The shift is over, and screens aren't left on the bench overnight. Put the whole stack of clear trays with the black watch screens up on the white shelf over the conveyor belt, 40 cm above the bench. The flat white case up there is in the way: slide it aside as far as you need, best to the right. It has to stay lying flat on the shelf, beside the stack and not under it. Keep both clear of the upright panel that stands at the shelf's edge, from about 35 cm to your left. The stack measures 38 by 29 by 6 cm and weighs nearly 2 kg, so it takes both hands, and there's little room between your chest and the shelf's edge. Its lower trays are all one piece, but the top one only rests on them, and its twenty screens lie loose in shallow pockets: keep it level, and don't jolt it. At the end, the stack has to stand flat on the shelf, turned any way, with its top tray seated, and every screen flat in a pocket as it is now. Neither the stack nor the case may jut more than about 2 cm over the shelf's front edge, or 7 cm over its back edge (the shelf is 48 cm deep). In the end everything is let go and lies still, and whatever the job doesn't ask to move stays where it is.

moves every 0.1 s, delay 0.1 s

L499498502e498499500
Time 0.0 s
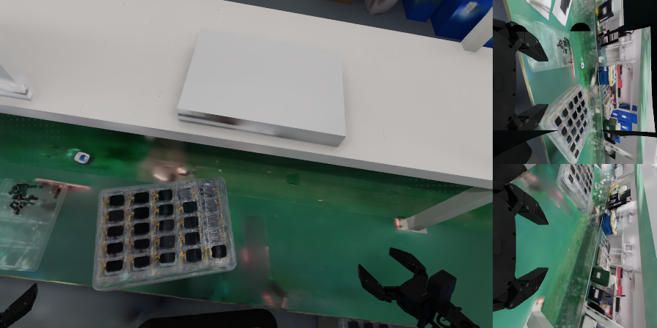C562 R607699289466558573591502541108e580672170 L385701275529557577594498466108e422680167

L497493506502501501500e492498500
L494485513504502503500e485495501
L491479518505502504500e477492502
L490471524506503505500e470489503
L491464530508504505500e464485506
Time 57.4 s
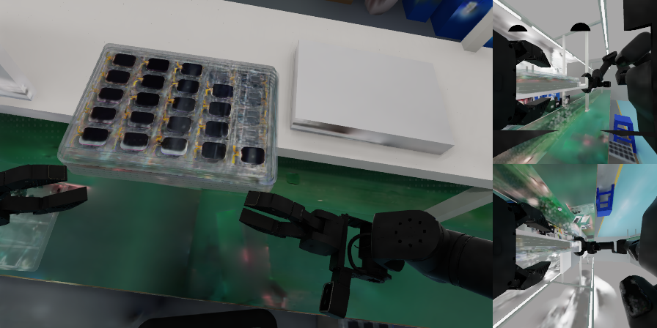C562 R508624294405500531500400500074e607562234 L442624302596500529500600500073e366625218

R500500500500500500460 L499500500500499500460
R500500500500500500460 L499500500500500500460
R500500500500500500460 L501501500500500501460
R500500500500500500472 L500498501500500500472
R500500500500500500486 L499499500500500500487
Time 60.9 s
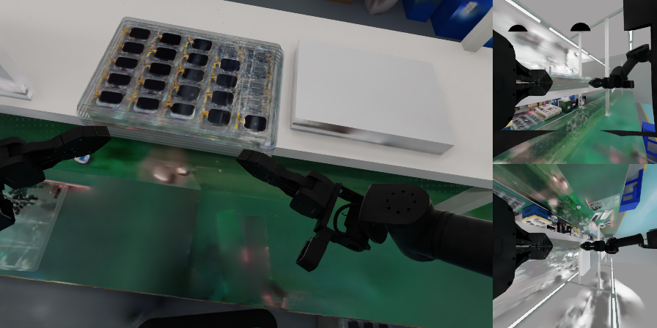C562 R510624321414500551500400501000e608567243 L445624330587500549500600500000e370638229

R505499520501506500500e503506504 L502501517500496500500
R504500519501505500500e504507505 L502500517500496500500
R504500519500505500500 L502500517499496500500
R504499517500504500500 L501500514499497500500
R504499515501503500500 L501500513
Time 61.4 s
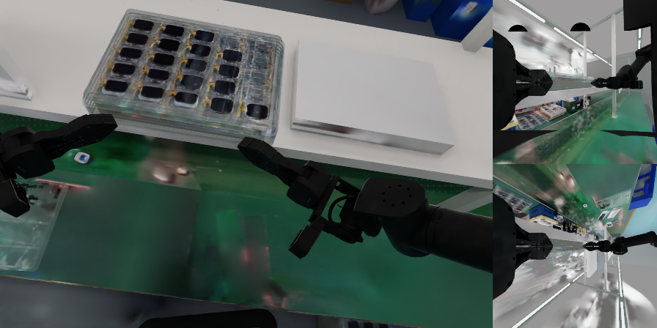C562 R510624328418500557500400500000e608569246 L447624337584500554500600500000e371640233

R504499514 L500501511
R504499513 L500501511
R503497505 L499498503
R503494498 L498495495
R502490493 L498491491
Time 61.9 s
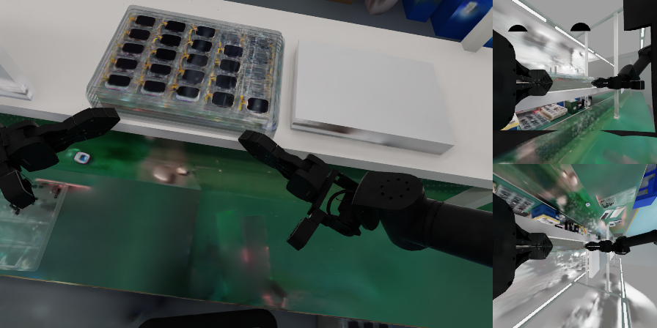C562 R511623332419500558500400500000e608569247 L447623340584500554500600500000e373641235

R499489490 L500490489
R498489489 L500490489
R498489489 L499490489
R499489489 L500490489
R499493493 L500493493
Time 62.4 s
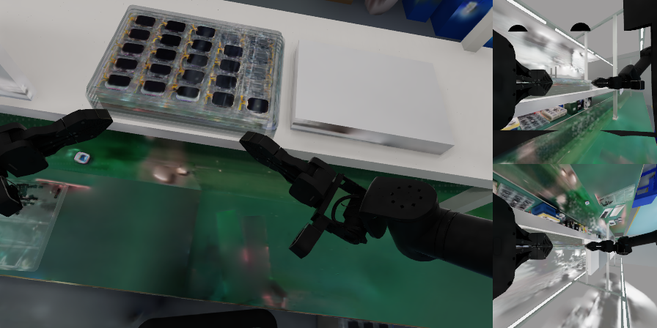C562 R511618327419500559500400499000e609567241 L446618335584500555500600500000e370637230

R499497497 L501498497
Re504503498
Re504503498
hold
hold
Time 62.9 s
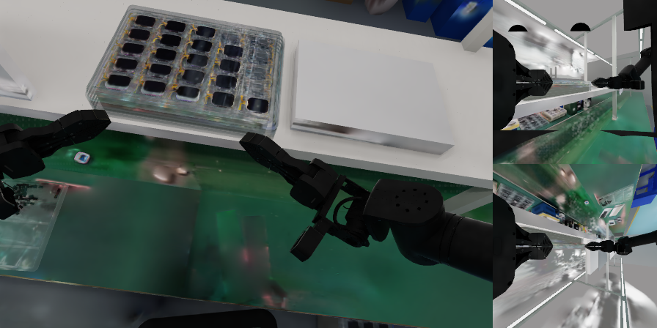C562 R511617326419500559500400500000e609566238 L446617334584500555500600500000e369636229

hold
R501496496500500500540 L498496497500500500540
R503492492500500500540 L495492493500500500540
R504491490499500500540 L494490491501500500540
R504491490500500500540 L494491491501500500540
R503490490500500500540 L495491491500500500540
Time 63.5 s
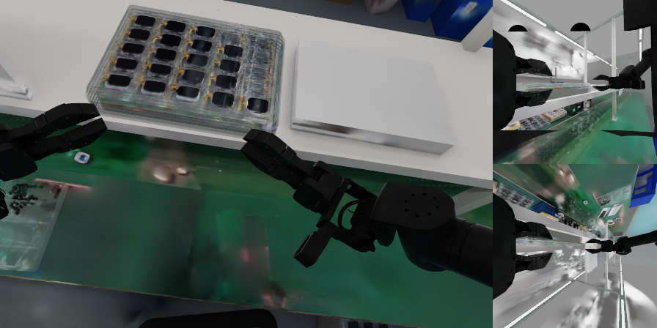C562 R512614323419500559500400500042e609565234 L444614331584500555500600500042e368633226

R503491490500500500540 L495490490500500500540
R504491490500500500540 L495491490500500500540
R504491490499501500534 L494491491500500501534
R504490491500501500523 L494491491500500501522
R503490490500500500511 L494490491500500500511
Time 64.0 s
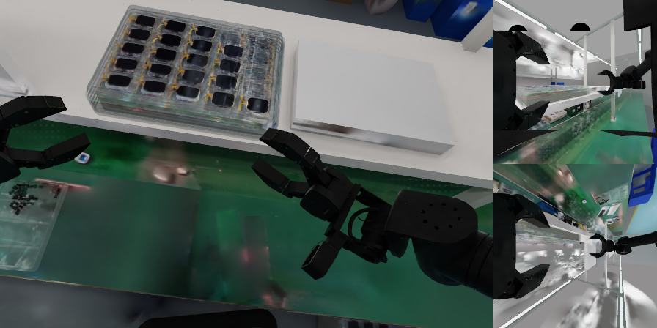C562 R513609318419500559500400500100e609562226 L441609327583500555500600500100e366627221

R502495494 L497495494
R501499498 L500499498
hold
hold
hold
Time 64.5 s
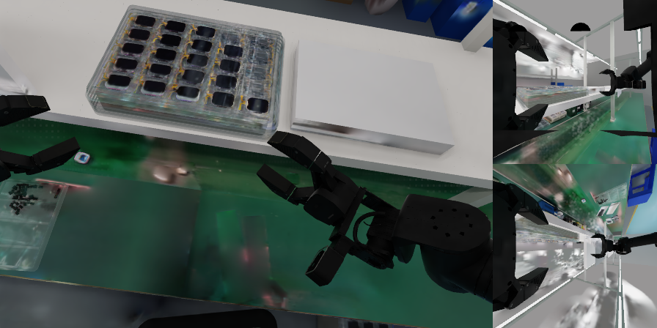C562 R514607316419500559500400500108e609562222 L440607325583500555500600500108e366624219

hold
hold
hold
hold
hold
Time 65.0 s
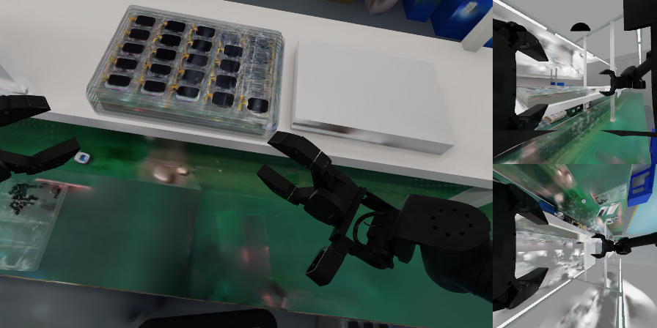C562 R514608316419500559500400500108e609562222 L440608325583500555500600500108e366624219

hold
hold
hold
hold
hold
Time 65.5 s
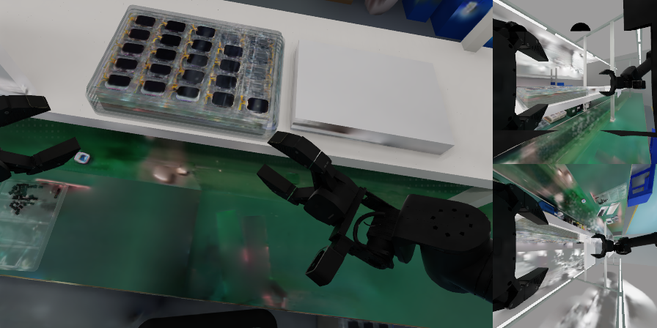C562 R514608316419500559500400500108e609562222 L440608325583500555500600500108e366624219

done
